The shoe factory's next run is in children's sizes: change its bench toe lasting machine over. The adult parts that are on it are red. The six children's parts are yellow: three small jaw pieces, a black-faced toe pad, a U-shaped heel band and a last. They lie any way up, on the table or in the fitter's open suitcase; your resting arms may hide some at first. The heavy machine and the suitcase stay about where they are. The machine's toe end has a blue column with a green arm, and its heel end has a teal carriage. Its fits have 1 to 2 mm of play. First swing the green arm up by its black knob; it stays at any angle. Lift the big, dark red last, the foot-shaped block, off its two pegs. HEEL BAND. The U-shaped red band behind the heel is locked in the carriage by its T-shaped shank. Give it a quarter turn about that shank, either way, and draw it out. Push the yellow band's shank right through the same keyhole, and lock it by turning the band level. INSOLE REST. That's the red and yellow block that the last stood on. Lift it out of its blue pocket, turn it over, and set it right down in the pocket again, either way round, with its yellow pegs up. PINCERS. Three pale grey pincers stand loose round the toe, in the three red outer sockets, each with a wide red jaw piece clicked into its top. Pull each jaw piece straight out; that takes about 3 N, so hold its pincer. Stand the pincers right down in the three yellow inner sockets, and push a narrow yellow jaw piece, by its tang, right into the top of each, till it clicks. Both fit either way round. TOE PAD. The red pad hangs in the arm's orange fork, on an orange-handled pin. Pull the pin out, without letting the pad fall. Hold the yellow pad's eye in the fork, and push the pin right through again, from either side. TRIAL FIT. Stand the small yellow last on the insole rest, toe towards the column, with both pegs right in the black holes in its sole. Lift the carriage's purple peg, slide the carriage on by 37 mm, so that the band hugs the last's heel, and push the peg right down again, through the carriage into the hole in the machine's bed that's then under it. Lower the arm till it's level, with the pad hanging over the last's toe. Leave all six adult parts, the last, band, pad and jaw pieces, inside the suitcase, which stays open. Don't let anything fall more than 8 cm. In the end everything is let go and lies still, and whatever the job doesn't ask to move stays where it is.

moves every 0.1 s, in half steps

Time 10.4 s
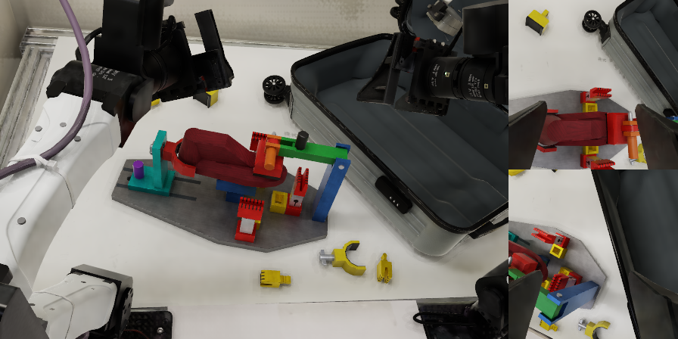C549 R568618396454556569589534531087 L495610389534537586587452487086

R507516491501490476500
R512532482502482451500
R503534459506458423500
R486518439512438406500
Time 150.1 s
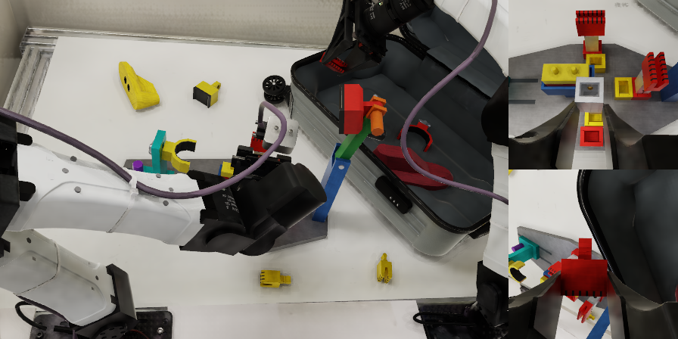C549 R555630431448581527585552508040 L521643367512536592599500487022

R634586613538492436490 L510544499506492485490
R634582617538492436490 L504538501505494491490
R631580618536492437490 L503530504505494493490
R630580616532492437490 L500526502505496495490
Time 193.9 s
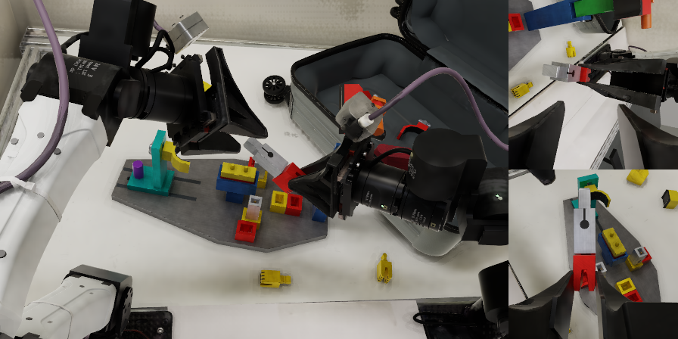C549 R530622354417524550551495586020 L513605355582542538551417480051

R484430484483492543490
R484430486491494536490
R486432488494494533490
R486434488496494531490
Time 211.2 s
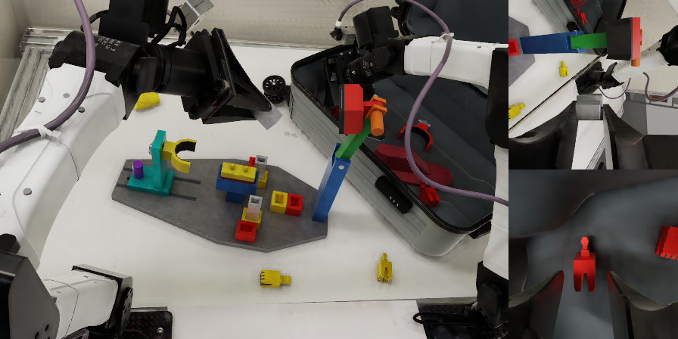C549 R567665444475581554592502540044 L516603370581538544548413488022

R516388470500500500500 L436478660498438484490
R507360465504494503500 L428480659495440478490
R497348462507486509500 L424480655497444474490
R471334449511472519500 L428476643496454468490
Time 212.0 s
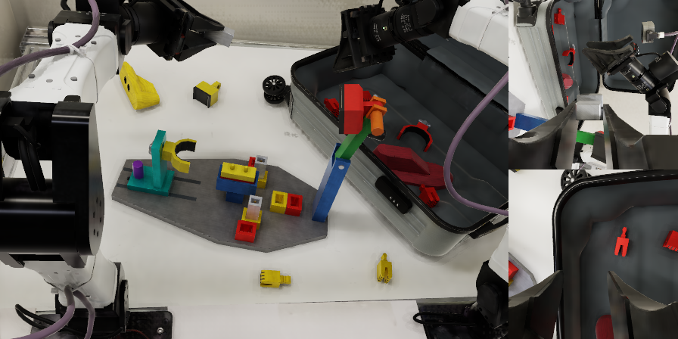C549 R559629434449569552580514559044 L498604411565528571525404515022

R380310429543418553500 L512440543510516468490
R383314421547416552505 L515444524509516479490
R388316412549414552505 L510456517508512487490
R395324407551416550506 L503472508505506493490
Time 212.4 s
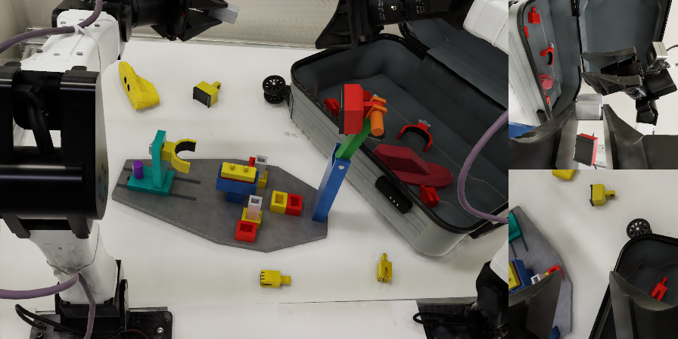C549 R545613426423550540555520581048 L499598416571520568516402511022

R399328404551420548500 L501484504503504496490
R400358416542434541500 L498494500
R402388430531446534500 L496494501
R404422458521466525500 L496496501
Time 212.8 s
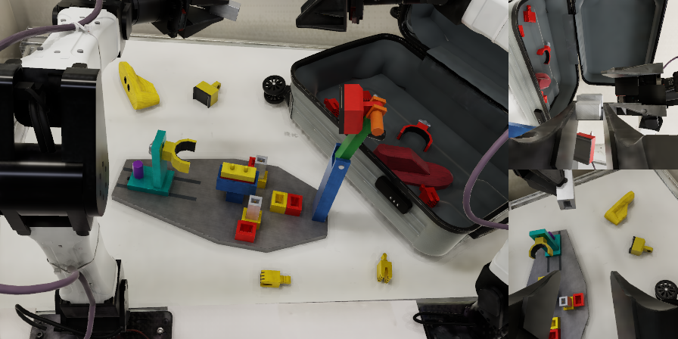C549 R529594415405526517521512597050 L499597417572518567515402510022

R405456484512480517500 L496496501
R414490503503492508500 L498496500
R423506510496500503500
R442506508498502500500
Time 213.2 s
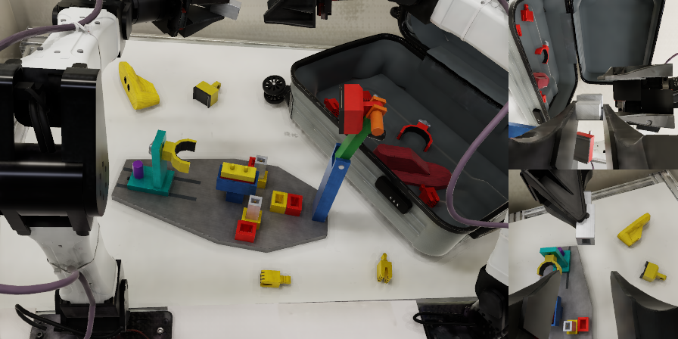C549 R517594414403523510514512598050 L500596417573517566515402510022

R454496506500502502500
R472484504
R482480504506502503500
R490480503506502503500
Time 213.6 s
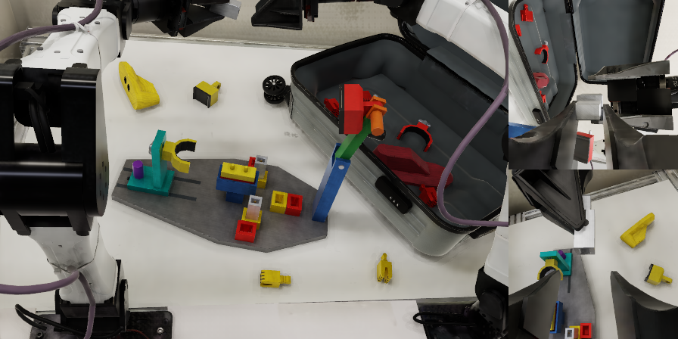C549 R513596414403524510514515598050 L500596417573517566515402509022

R492478503506502503500
R492480501506502503500
R490480501506502503500
R492482501506500503500
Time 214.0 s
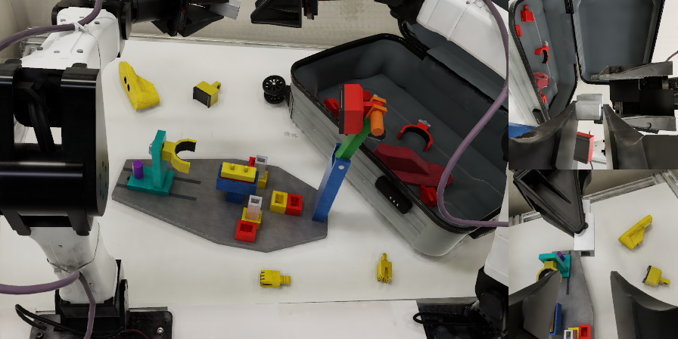C549 R512595415403523511514514598050 L499596417573517567514402509022

R494488501
R496496503
R500504502
R500506502
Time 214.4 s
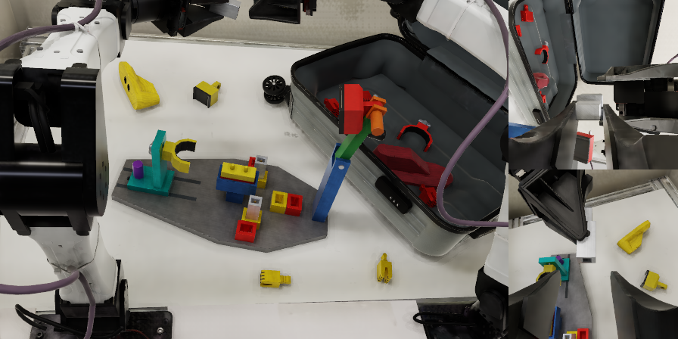C549 R511593415403522511514512598050 L499596417573517567514402509022

R500504502
hold
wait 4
R492504501504500499500
R482510504510498501500
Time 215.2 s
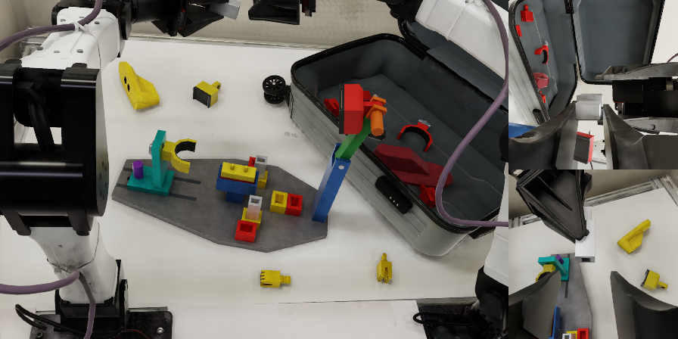C549 R511594415403522511514512598050 L499596417573517567514402509022

R470514504506500499500
R460516503500500500500
R458514502498500500493
R462506501498500502493
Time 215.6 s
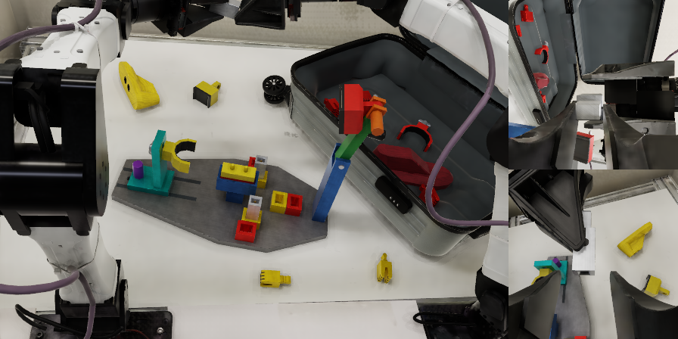C549 R505597415403523510513511599047 L499596417573517567514402509022

R476498501500500502494
R488490502
R496488501
R498490500
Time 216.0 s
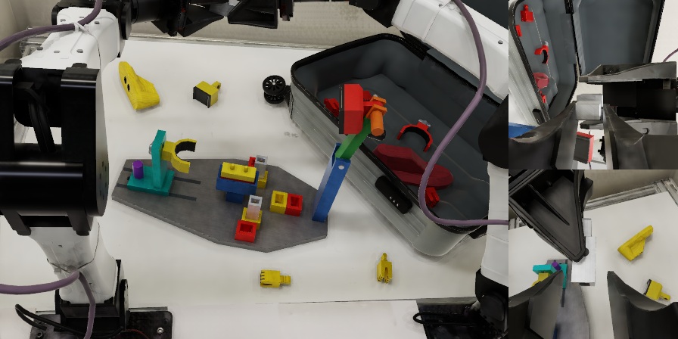C549 R503597416403522510513510599044 L499596417573517567514402509022

R500494498
R500496498
hold
hold
R500496498498500500460
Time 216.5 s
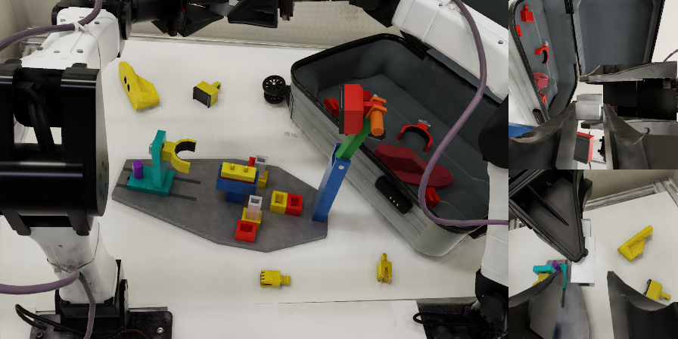C549 R503597416403522511513511599038 L499596417573517567514402509022

R500496498500500500460
R500496498500500500469
R500498500500500500480
R500498500500500500480
R500498500500500500480
hold
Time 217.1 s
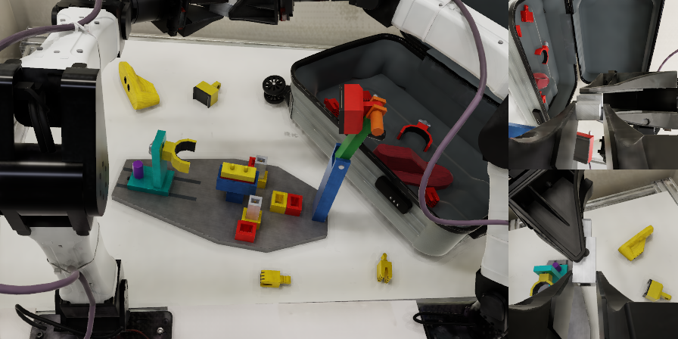C549 R503597416403522511513511598021 L499596417573517567514402510022

hold
hold
hold
L500500500500500500516
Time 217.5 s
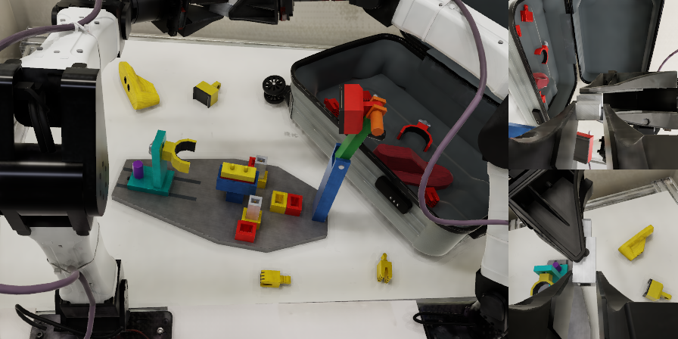C549 R503597416403522511513511598021 L499596417573517567514401510022

L500500500500500500516
L487510476496502503516
L474520453492504503500
L457514435492504503500
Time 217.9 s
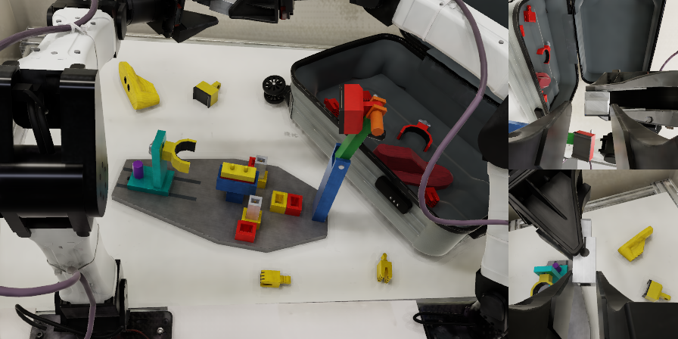C549 R503596416403522510513511599021 L497597415572518567515402510037

L449506422494504501500
R528508496491510493490 L460488441498504500500
R556514493482520484490 L473482465502502498500
R578522464472530471490 L494490483
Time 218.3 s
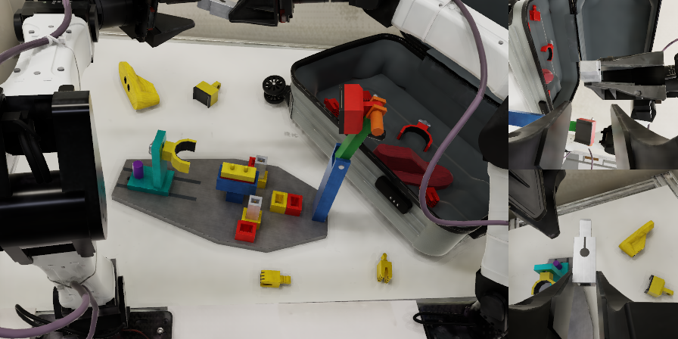C549 R504599415404526513517515597021 L489595409570518569515402510038

R592518429467534462490 L502494488
R591522397479530450490 L505494489
R585532378494522442490 L505494489
R567568364509504428490 L505494489
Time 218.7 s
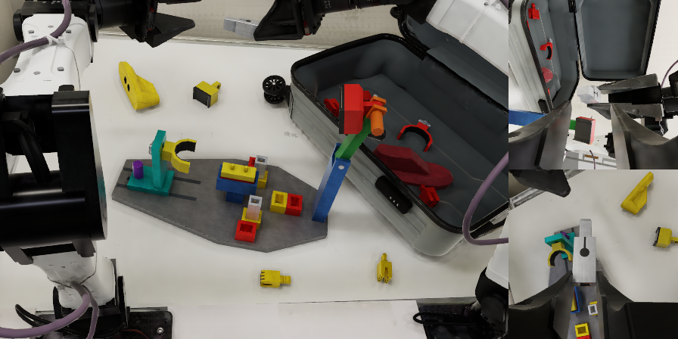C549 R514599402414545522533517593021 L489594409571517568515402510038

R561604365519490417490 L505494489
R559638381534474403490 L503496492
R565658395542460392490 L503496492
R569644408556440390490 L501496494
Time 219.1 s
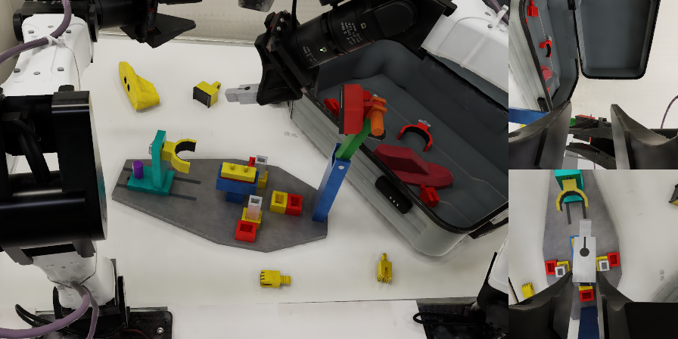C549 R517613381434573520521492598021 L489594408572517567514402510038

R570626422564422391490 L501496496
R568614447567410392490
R566606463567402392490
R562592484563396397490
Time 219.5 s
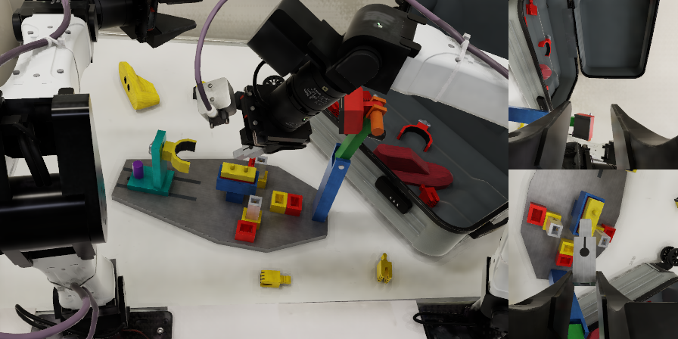C549 R520626369461589523470464588021 L489594407572517567514401509038

R560582496557392400490
R560572510550392405490
R557566519542392408490
R561562532533404413490
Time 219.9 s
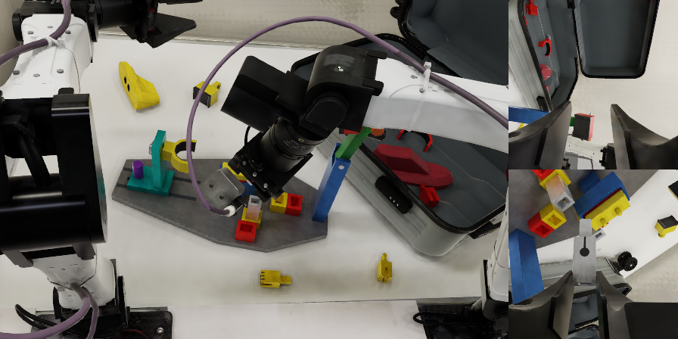C549 R524635369482593530421468552021 L489594407572517567514401509038

R562560542524412418490
R557546547518428435490
R553534550513440448490
R555532549509460459490
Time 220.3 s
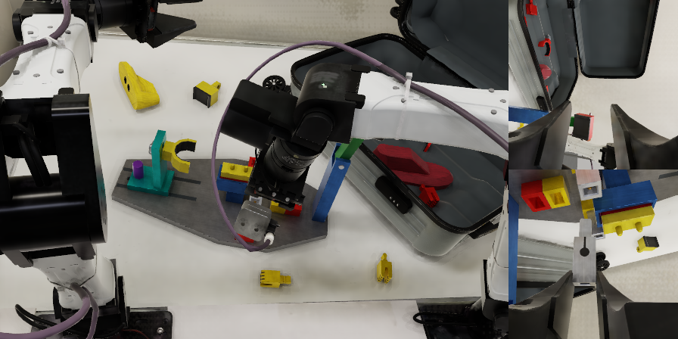C549 R527640373493594534404485522021 L489594407572517567514401510038

R552528546506472469490
R544538530503486475490
R536550515501494480490
R531550506502498484490
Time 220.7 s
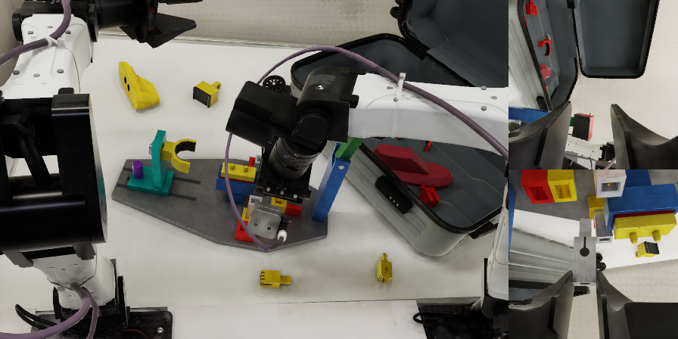C549 R529644378497594535401492513021 L489594407572517567514401510038

R531552502502500482490
R536550499499500480490
R540548499499500478490
R540540499499500478490
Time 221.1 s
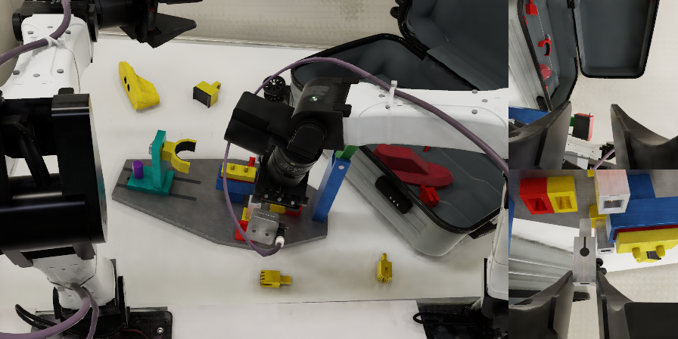C549 R529649378498594535401493513021 L489594407572517567514401510038

R540532499499500480490
R536526499500500482490
R538524499500500482490
R538522499500500482490
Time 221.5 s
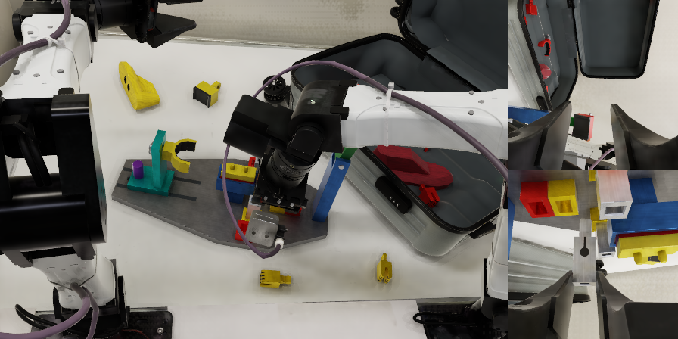C549 R529650378498594535401493514021 L489594407572517567514401510038

R540522499499500480490
R536518499500500482490
R524510501500500488490
R518506500499500490490
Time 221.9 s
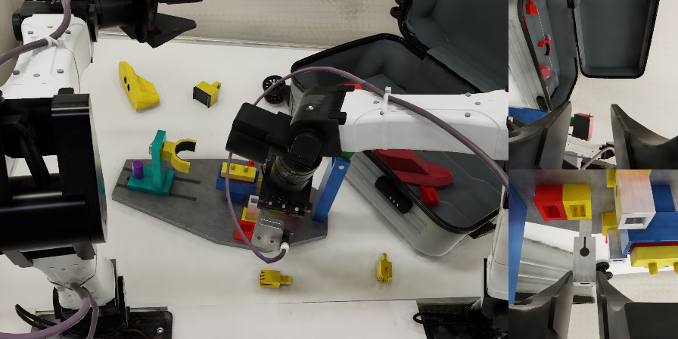C549 R532652378503594535401498514021 L489594407572517567514401510038

R510504499499500494490
R506502499
hold
hold
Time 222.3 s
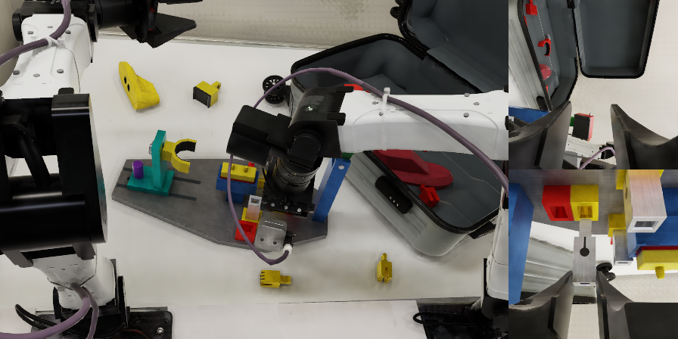C549 R534653378505594535401501514021 L489594407572517567514401510038

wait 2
R494508501498494500490
R490516501498490500490
R492520501498492502490
R492522501
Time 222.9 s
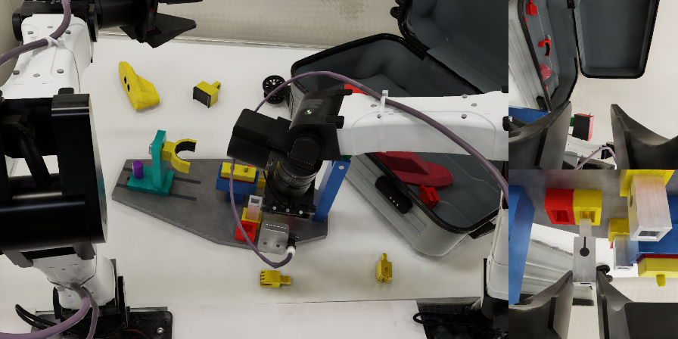C549 R534655377506594535401503510021 L489594408572517567514401510038

R492520501499498504490
R492516501
R492512501499504506490
R496512501499508506490
R496512501499506506490
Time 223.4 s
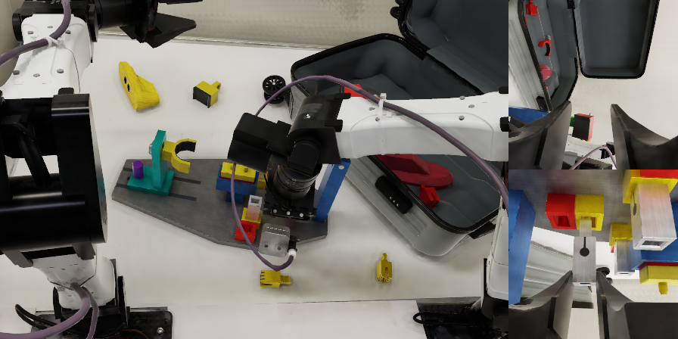C549 R534656377506594535401503510021 L489594408572517567514401510038

R496512501499506504490
R496512501499506504490
R496512501499506504490
R496512501499506504490
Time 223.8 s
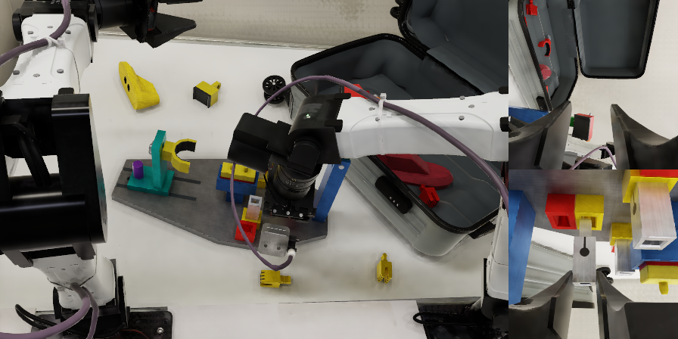C549 R534656377506594535401503511021 L489594408572517567514401510038

R496512501499504504490
R496512501
R496512501
R498510498
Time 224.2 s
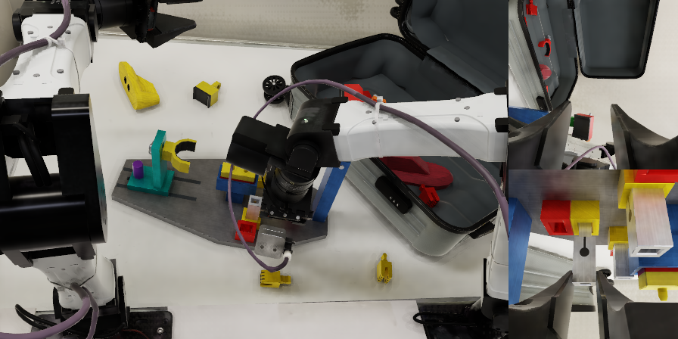C549 R534658378506594535401501512021 L489594408572517567514401510038

hold
R498484500
R500480498
R500480498
R496490501501500504490
R492498501501500506490
R496506501
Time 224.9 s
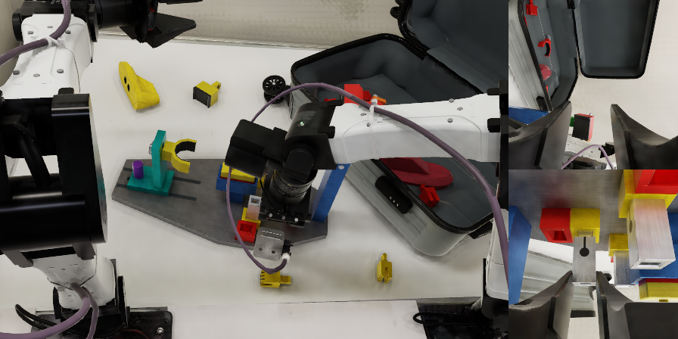C549 R534660378506594534401502512021 L489594408572517567514401510038

R498514500500500502490
R502516498
R501514496498500500490
R503514496
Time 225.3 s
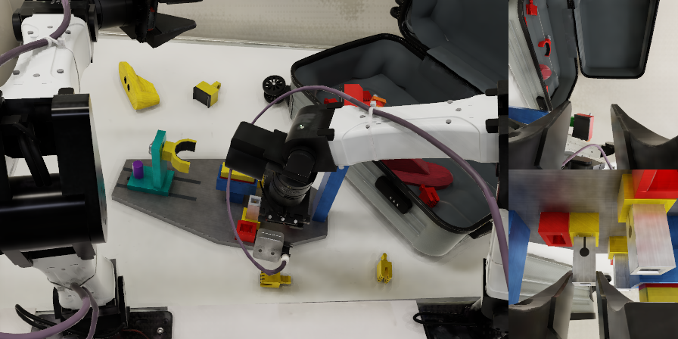C549 R534661378505594534401501513021 L489594408572517567514401510038

R503514496496500499490
R503514496
R503512496
R502508498498500498490
R502506500500500500490
R500504500
R500502502502500500490
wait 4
R500500500500500500517
R500500500500500500517
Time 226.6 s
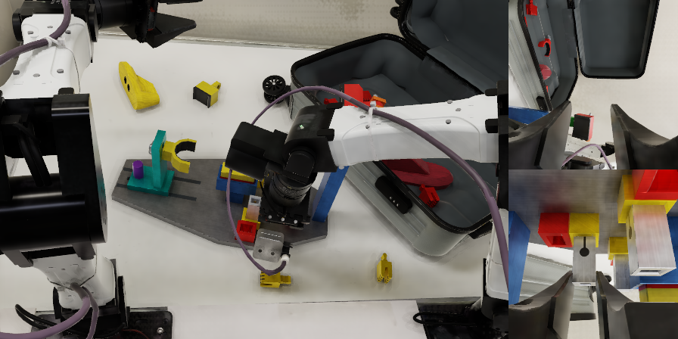C549 R534661378505594534401501513021 L489594408572517567514401510038

R506468487500500498516
R511436474
R516408470503502496500
R516382472508502497500
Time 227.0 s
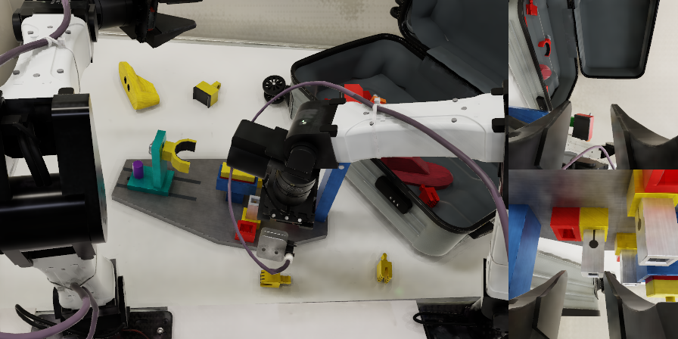C549 R536659376508594533401504514037 L489594408572517567514402510038

R513370462508502499500
R522374455506502497500
R535392429498502498500
R548406405492504501500
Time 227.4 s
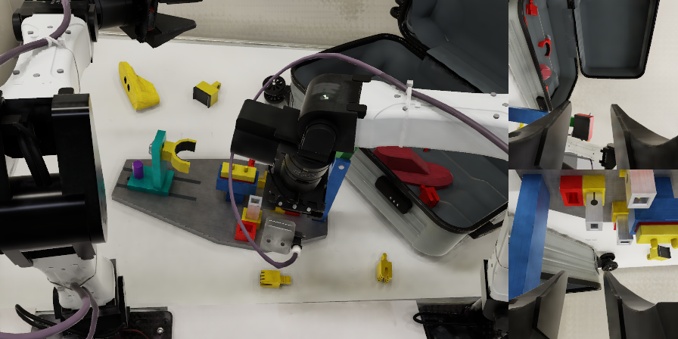C549 R535642371506594535401501515037 L489594408572517567514402510038

R575430383488504500500
R594450369486504500500
R614478370486504498510
R629502374485506496510
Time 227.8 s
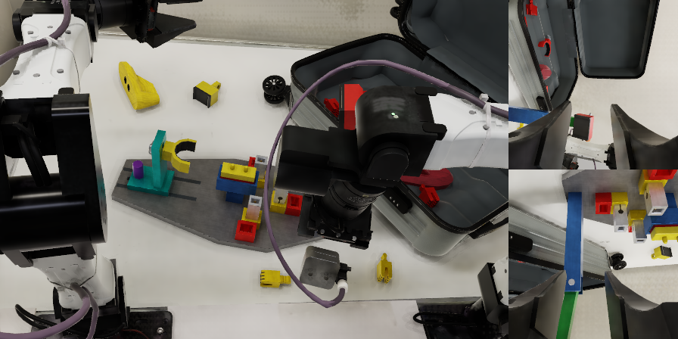C549 R545633353503595531401499514039 L489594408572517567514402510038

R623526389488506500514
R612540403488504504508
R605558424491502505510
R595570441491502505506
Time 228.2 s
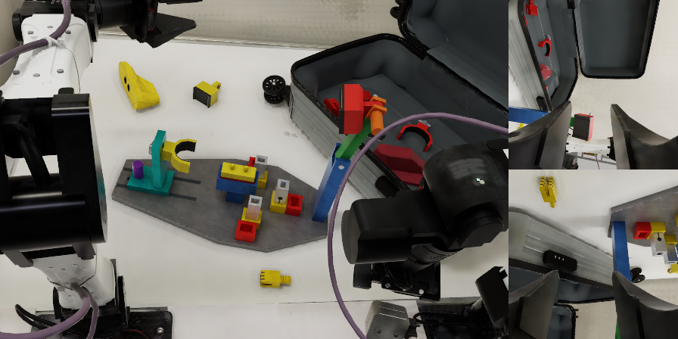C549 R566640337503596527401500513056 L489594408572517567514402510038

R575580470499500506500
R557584488505498507500
R533584506507494505500
R515582518509492507500
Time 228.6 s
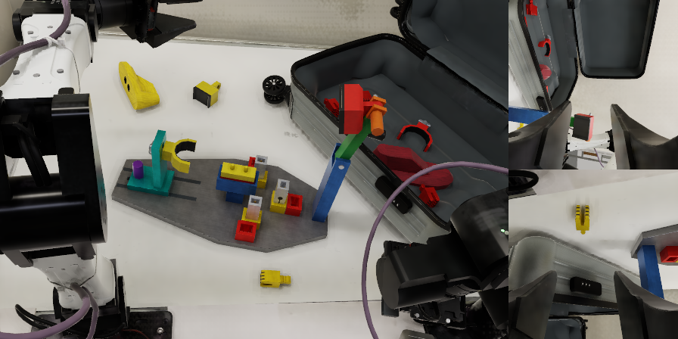C549 R578651335503596528401500512058 L489594408572517567514402510038

R499572526509492505500
R492568531510492503500
R490554530508494503500
R490548530508496501500
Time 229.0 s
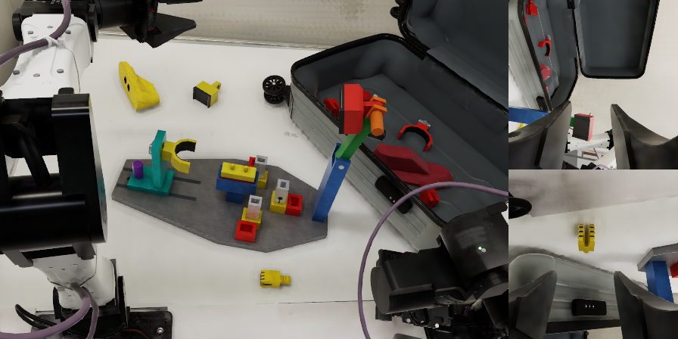C549 R580663339503595531401499511058 L489594408572517567514402510038

R499540522508496497500
R507534519505498493500
R506522513505496493500
R503512510503496496500
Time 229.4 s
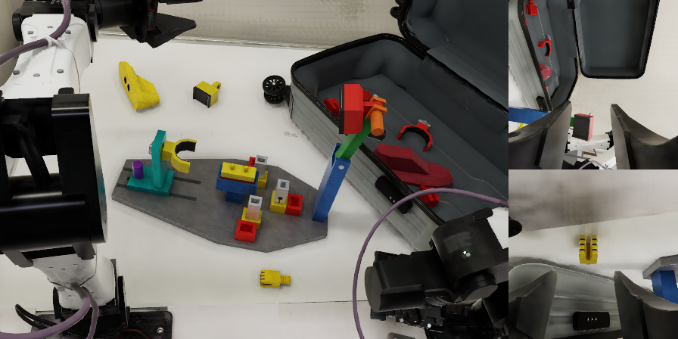C549 R581668342504595532401499513058 L489594408572517567514402510038

R501504506503496496500
R503502506503496496500
R503502506503496494500
R505502505503496494500
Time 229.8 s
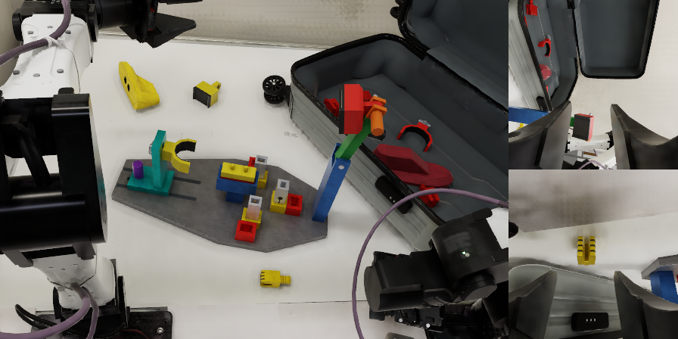C549 R581668342503595532401499512058 L489594408572517567514402510038

R505502505503496494500
R503500504
hold
hold
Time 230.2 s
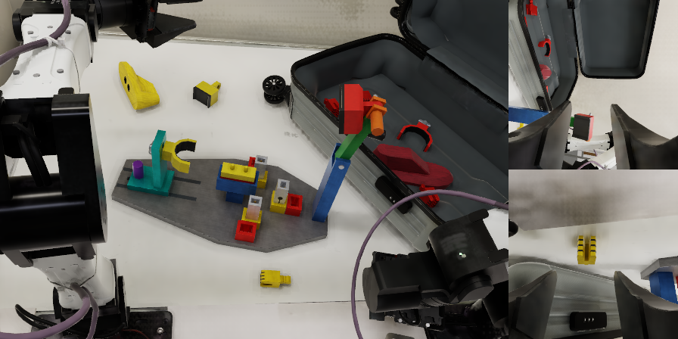C549 R581668342504594534401501511058 L489594408572517567514402510038

hold
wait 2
R511476489489502495500
R517452480479504493500
R509430477473506497500
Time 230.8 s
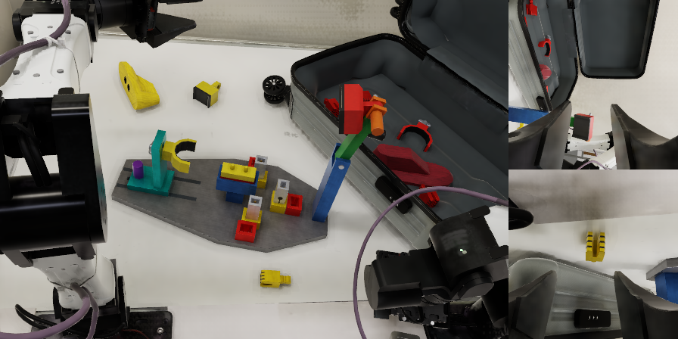C549 R583666342508595531401505512058 L489594408572517567514402510038

R491414475471508510500
R480452486478506515500
R477496497484502514500
R484536504491500507500
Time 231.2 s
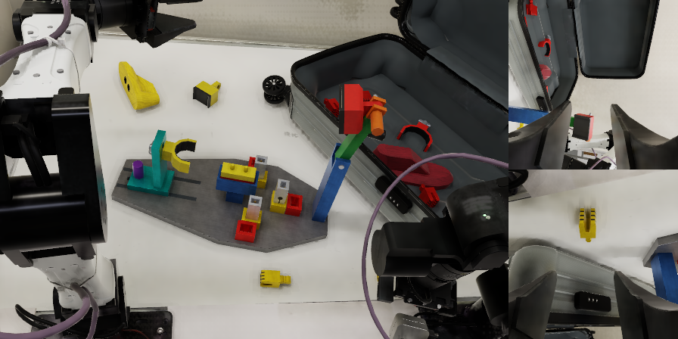C549 R581659343504597525401500516058 L489594408572517567514402510038

R483556508495500505500
R493556507496500501500
R499546508498500500500
R494524503
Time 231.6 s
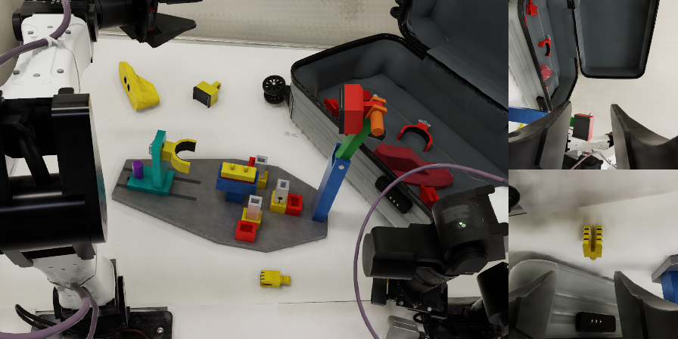C549 R583667345508597524402504517058 L489594408572517567514402510038

R490512497497500506500
R485504496497500506500
R487502496497500506500
R489502495
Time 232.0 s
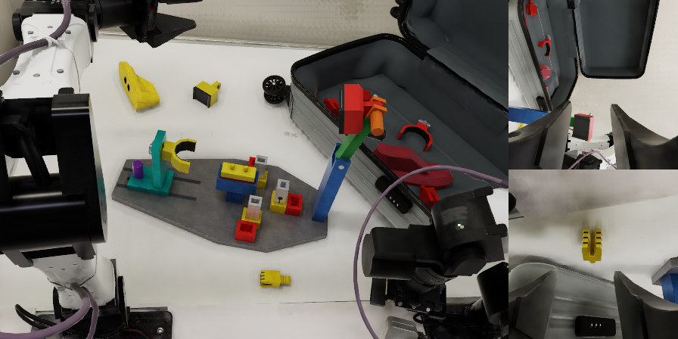C549 R582668345507597524401503517058 L489594408572517567514401510038

R489502495
R491502495
R493502495
R497500496
